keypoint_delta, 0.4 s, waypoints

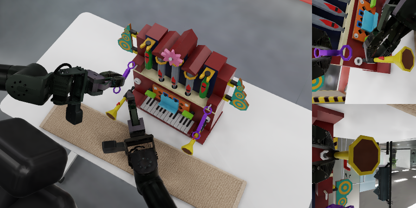R -97 1106 659, -21 -1 98, 0 -100 -1, 18. L -116 985 657, 60 59 53, -77 23 60, 11. Camera 1204, 0 87 49, 100 0 0

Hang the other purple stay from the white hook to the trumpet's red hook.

R502499505500488500500513500 L501501502510497494492502508
